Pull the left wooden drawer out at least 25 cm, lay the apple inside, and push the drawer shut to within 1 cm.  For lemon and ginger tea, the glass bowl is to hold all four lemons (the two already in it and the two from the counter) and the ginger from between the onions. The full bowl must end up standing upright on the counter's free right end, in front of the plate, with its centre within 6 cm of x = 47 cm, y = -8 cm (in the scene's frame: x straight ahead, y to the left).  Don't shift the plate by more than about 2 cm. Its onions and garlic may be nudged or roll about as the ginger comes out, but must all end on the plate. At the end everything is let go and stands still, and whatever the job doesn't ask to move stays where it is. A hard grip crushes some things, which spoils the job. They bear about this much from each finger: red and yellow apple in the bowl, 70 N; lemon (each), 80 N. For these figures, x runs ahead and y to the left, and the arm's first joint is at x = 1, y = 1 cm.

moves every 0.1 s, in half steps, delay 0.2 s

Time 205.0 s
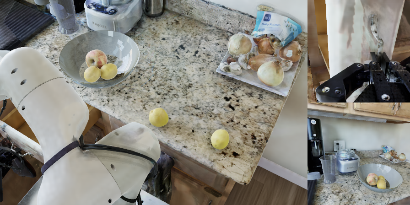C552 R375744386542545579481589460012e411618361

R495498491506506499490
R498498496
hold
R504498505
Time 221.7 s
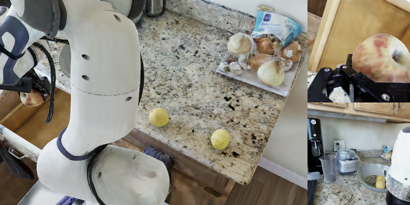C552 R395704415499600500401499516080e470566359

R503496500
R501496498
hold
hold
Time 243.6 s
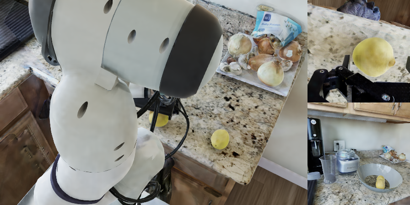C552 R502704396500600500406500533088e491553319

R508530496
R511526496
R511520496
R512514494
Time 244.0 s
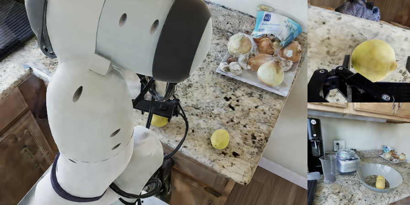C552 R501707396500600500406500533088e488553323

R511510496
R510508497
R510506497
R508506496
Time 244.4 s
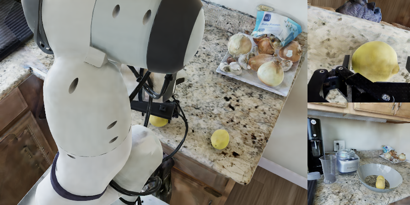C552 R502708396500600499406501533088e487553326

R505504496
hold
hold
hold
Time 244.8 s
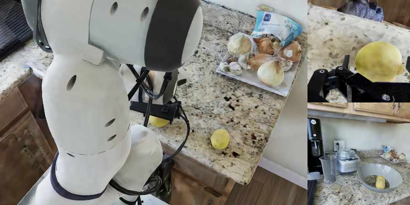C552 R503709395500600500406500533088e486553327

hold
hold
R499500502500500500460
R499500502500500500460
R500500500500500500460
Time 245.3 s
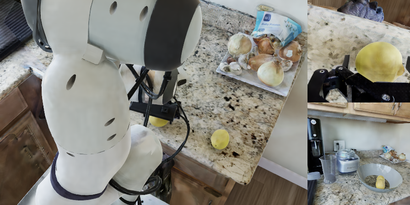C552 R503709395500600500406501533087e486553327

R500500500500500500460
R500500500500500500460
R500500500500500500460
R500500500500500500460
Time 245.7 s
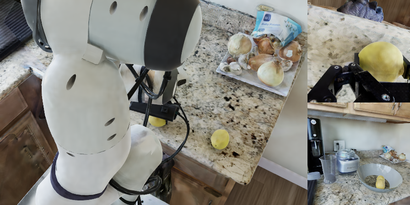C552 R503709396500600500406500533061e486553327

R500500500500500500460
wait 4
R500462500
R500424500
R500386500
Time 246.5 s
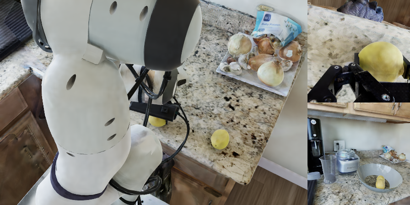C552 R503709396501600500405501532061e487553325

R501356506504506505490
R497344518506506505490
R490344525506506502490
R478370538503506500490
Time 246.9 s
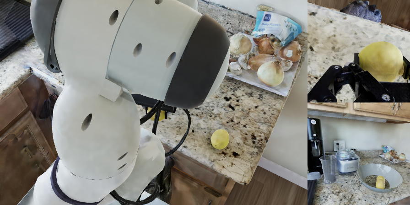C552 R502698396500600498405501530061e493553312

R468396548502506497490
R470426545499508494490
R461454553496508495490e479488537
R457470563495506496490
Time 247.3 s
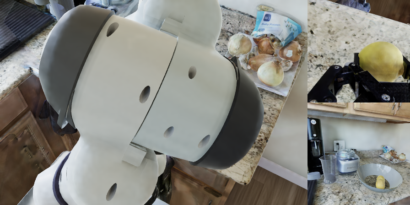C552 R497681402498600502405497530061e498556298

R462480562494506495490
R462488569493506492490
R460492578495506491490
R464494573496506492490
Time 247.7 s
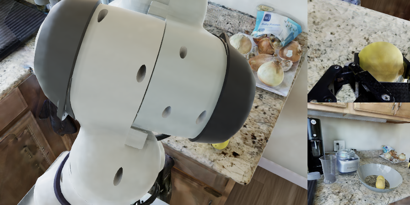C552 R489677410496600502405496530061e496554304

R460496581496506492490
R458496584498506493490
R462496579498506493490
R459496582499506492490
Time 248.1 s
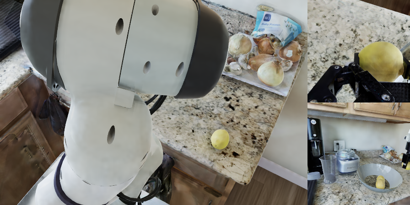C552 R482677419497600501405497531061e491553314

R458496587499504492490
R460496581499504494490
R458498584499502494490
R454498586
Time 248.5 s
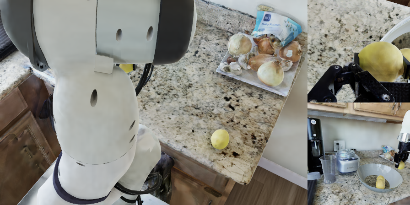C552 R474677430498600500406498533061e481553326

R457498578499500494490
R453498580498500493490
R450498580496500495490
R454498573495500496490
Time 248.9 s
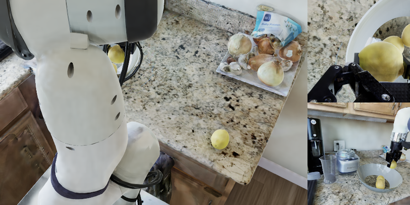C552 R467677441498600502406498533061e472555335

R453498575494498495490
R452498572494498495490
R453496567494500495490
R466498550494500498490e470528545
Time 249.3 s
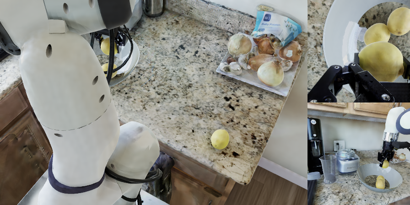C552 R460677450499600503406498533061e464558342

R473498542494500498490e478524541
R480496535493500499490
R481494531493502499490
R481492528493502499490
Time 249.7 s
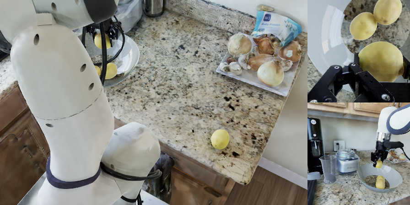C552 R454678458500600503405499532061e458561348

R482494524493502499490
R485496519493502499490
R487496517494502501490
R488496516494502501490
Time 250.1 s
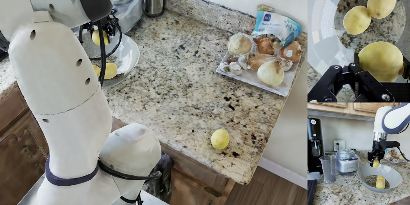C552 R452678462500600502405499532061e456564351

R486496515494502501490
R488496509493502499490
R492496504493502499490
R496496499494502501490
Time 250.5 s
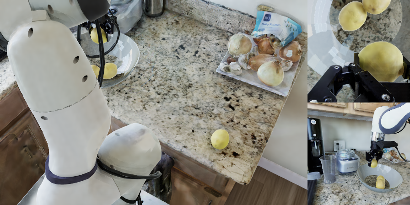C552 R450678465500600503405499532061e455565353

R498494499494502501490
R498494496494502501490
R498494499
R498496499
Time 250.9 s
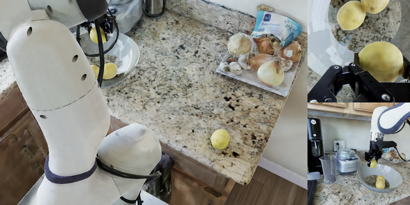C552 R449678465500600501405500532061e454566354

hold
hold
hold
hold
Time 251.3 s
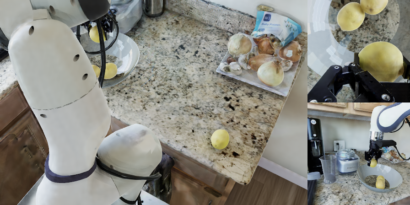C552 R449677465499600500405499532061e455566354

hold
hold
hold
R503526500
